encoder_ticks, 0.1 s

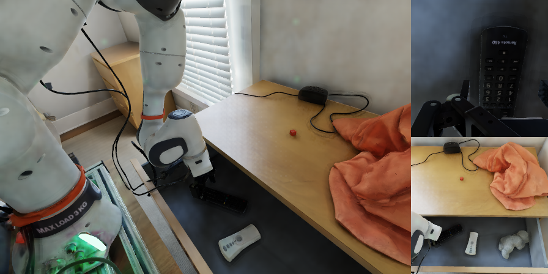R joints 12 55 3 -145 22 203 56, 338 35 -198, 4 -9 -100, 90 44 0, 83. Camera 123 -396 432, 40 68 -61, 79 -60 -16
2182,2675,2084,401,2301,4362,2689,83

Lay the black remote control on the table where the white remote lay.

2189,2676,2073,406,2281,4357,2709,82
